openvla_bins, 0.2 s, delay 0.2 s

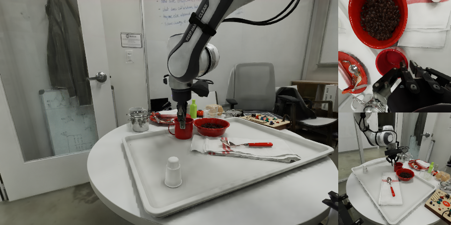R 58 50 689, 8 90 43, -19 43 -88, 16. Camera 300, -3 -97 -25

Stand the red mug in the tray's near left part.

128 128 128 127 128 128 1
